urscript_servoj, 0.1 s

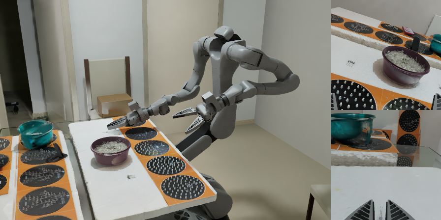R joints -83 -17 -34 -105 25 -22 -47, 644 -131 76, 94 -14 -31, -12 -99 7, 15. L joints 155 0 -14 -167 -33 28 7, 364 264 204, 93 0 -37, 12 -95 29, 119. Camera 977 1675 840, -33 -88 -34, -94 35 0
servoj([-1.4509, -0.2939, -0.5996, -1.8367, 0.4313, -0.3838, -0.8148]) # right
rq_move(223) # right
servoj([2.7116, -0.0079, -0.2526, -2.9174, -0.5741, 0.4862, 0.1151]) # left
rq_move(2) # left

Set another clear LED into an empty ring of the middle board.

servoj([-1.4639, -0.2400, -0.5805, -1.7726, 0.4326, -0.2974, -0.8170]) # right
rq_move(222) # right
